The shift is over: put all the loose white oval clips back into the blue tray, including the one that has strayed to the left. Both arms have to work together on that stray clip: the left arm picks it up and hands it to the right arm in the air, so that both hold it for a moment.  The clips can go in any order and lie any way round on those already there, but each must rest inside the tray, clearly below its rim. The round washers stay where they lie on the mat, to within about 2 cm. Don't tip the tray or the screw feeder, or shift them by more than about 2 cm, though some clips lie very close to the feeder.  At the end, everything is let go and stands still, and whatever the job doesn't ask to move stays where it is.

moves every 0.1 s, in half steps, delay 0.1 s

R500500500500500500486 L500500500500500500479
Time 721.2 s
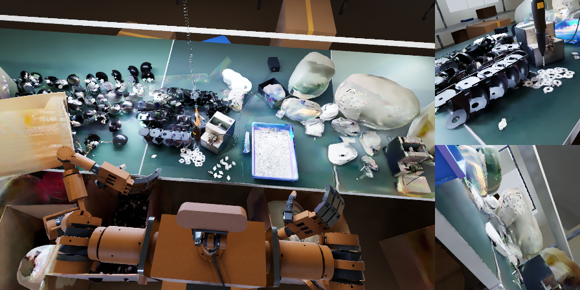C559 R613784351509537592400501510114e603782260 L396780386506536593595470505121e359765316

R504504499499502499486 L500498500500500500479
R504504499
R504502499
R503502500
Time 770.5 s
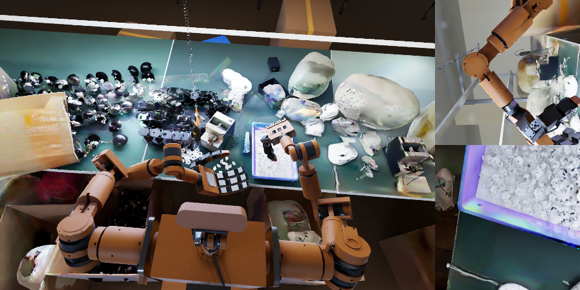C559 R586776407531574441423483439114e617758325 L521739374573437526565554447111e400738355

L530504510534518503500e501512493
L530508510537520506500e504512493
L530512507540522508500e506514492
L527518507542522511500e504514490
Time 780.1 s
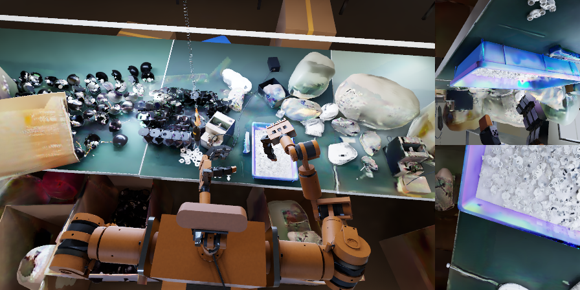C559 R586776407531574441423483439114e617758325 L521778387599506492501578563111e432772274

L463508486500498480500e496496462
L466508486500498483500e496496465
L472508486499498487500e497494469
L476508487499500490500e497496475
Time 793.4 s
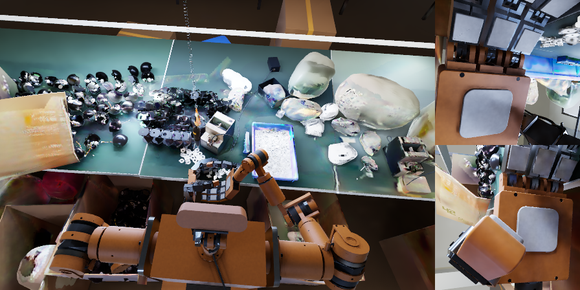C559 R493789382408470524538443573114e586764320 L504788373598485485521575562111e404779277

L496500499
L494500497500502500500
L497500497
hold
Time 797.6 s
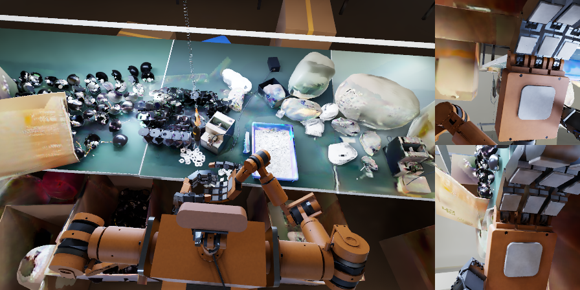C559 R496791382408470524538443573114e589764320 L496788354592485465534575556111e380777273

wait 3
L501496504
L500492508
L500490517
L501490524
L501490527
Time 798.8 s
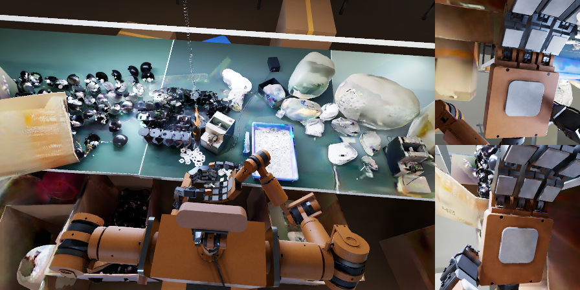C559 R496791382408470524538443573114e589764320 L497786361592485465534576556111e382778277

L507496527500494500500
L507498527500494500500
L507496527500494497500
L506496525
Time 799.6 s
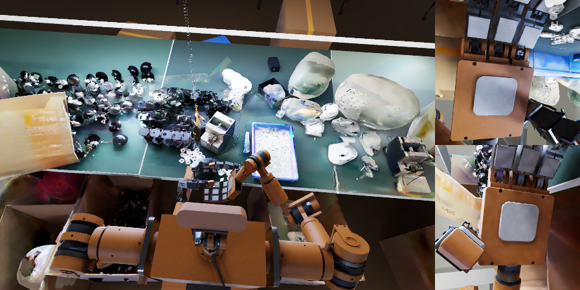C559 R496791382408470524538443573114e589764320 L499785372594485470531576557111e389779281

L501498530
R501498499 L501498518
R501488499 L500500506
R500476500
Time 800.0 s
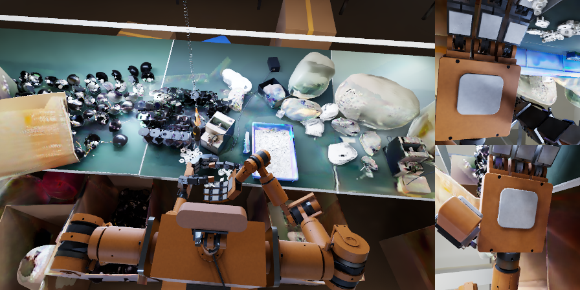C559 R496790382408470524538443573114e589764321 L499785377594485470531576558111e390779284

R500474500
R500474500
R500472500
R501472499
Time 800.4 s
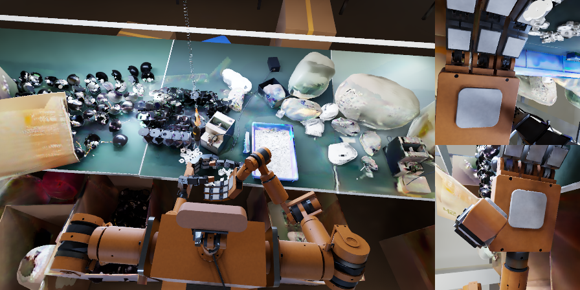C559 R496785382408470525538443573114e589762322 L499785377594485470531576558111e390779284

R501482499
R500480500
R499474501
R499470501
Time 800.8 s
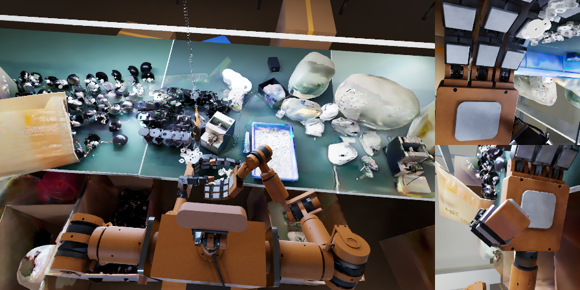C559 R496780382408470525538443573114e588761324 L499785377594485470531576558111e390779284

R500478500
R508484506500500503500
R517486511499500504500
R520486514500502506500
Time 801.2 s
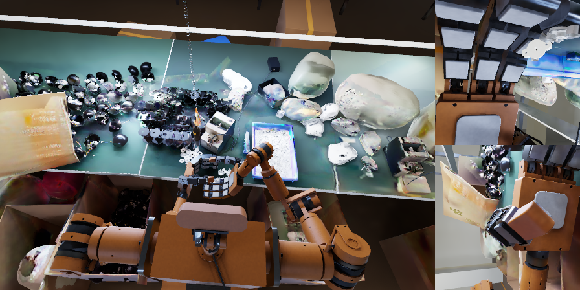C559 R497776383408469524538444573114e588759326 L499785377594485470531576558111e390779284

R520486514
R520486511500500503500
R521484513500500506500
R521484516500500506500
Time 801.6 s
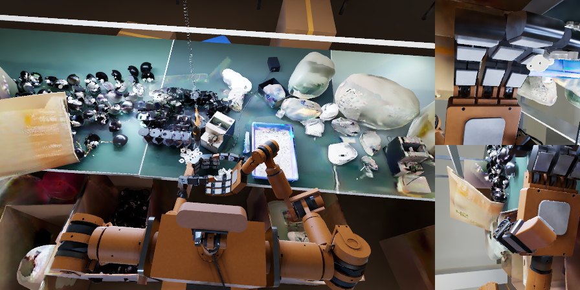C559 R501773386409466525541445573114e591759326 L499785377594485470531576558111e390779284

R518486513500500506500e503504497
R521488510501504504500e501508490
R527490507500508503500
R527494504499508501500
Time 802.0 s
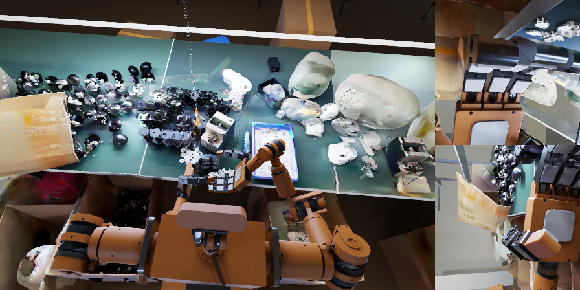C559 R506770389411462527545446571114e593760326 L499785377594485470531576558111e390779284

R525490506501508501500
R525490506501508501500
R527492504500508503500
R517494503500506503500
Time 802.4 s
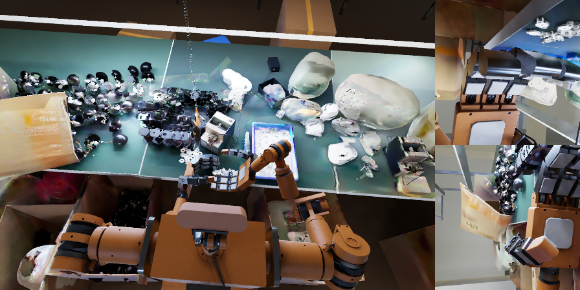C559 R511768390414461532549446569114e595761324 L499785377594485470531576558111e390779284

R518496501501508501500
R524494501501510501500
R528494503500510503500
R528492503501510501500
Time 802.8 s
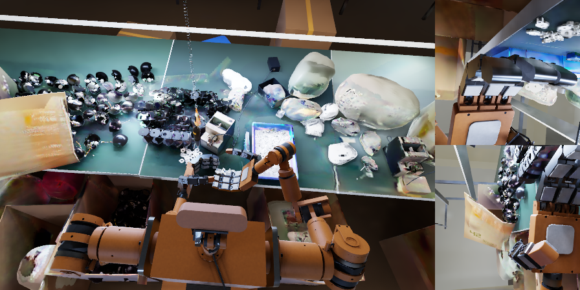C559 R515766391416459537555447565114e597763322 L499785377594485470531576558111e390779284

R528494503500510500500
R527494501499510501500
R527494501501510501500
R527494501501510501500
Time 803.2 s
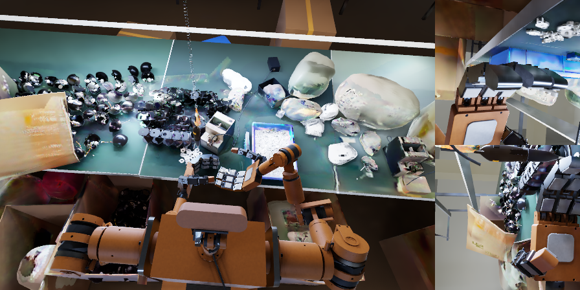C559 R522765391420458544561448560114e600764320 L499785377594485470531576558111e390779284

R528494503500512503500
R528492503501512501500
R527492501501510501500
R527494501499510501500
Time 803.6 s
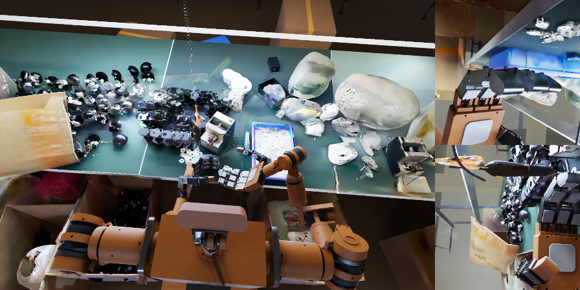C559 R527763392425457549566448555114e601766318 L499785377594485470531576558111e390779284

R528494503500510500500
R525494503501510501500e494508486
R527494504501510501500e490510484
R528496506500512500500
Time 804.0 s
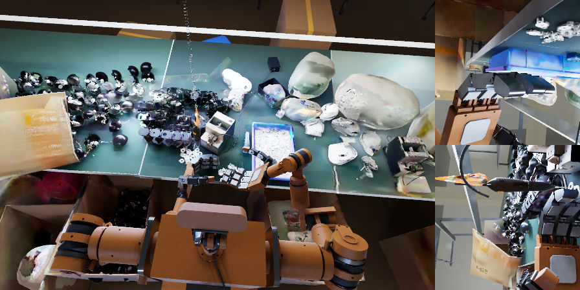C559 R533762393429456555570449549114e602767316 L499785377594485470531576558111e390779284

R527496504500512503500
R527494504500510503500
R527494504500510500500
R527496504500512500500e489506489
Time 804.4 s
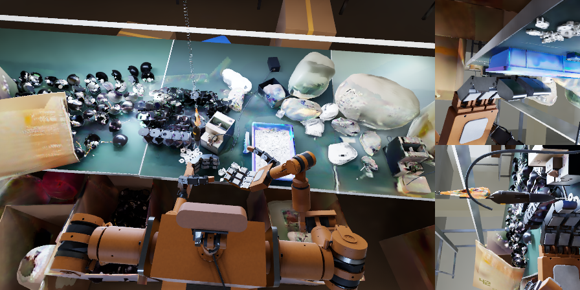C559 R538761394434455561575450543114e602768314 L499785377594485470531576558111e390779284

R523496503501510501500e482508487
R523498506500510500500
R524498507500512500500
R527498507500512500500
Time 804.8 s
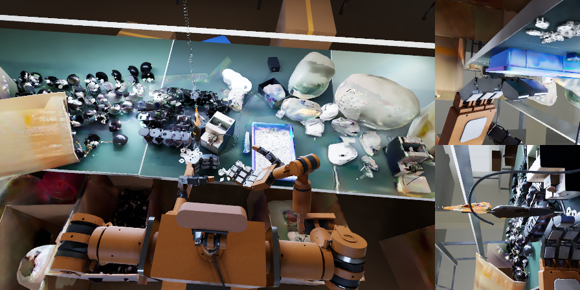C559 R544760395440455566578450537114e600769312 L499785377594485470531576558111e390779284

R527498507500512500500
R527496510500512500500e479506490
R525498508500512500500e473506490
R520498506500508500500
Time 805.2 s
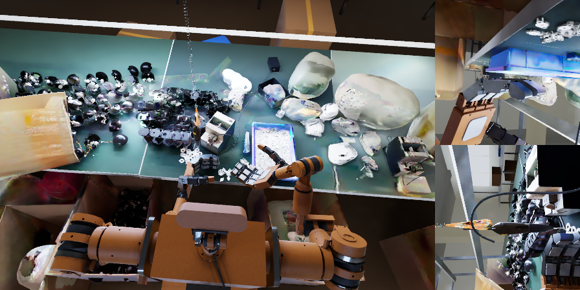C559 R550760398447454572582450528114e599770311 L499785377594485470531576558111e390779284

R517500506500508500500
R524500510500512500500
R527500510500512500500e480504492
R527500510500512500500e475504492
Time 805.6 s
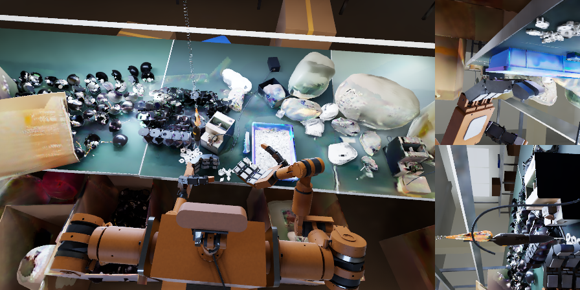C559 R555760400452454575583449522114e597770310 L499785377594485470531576558111e390779284

R527500510500514500500
R524500510500512500500
R514500506500508500500
R516500507500508500500e476500496
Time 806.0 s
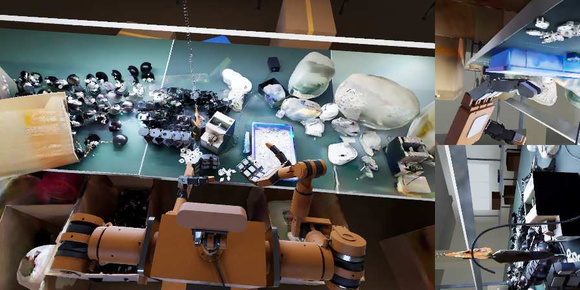C559 R559760401458455579585450516114e594771309 L499785377594485470531576558111e390779284

R523500508500510500500e473500496
R527500510499512501500
R525498511500512500500
R525498511500514500500
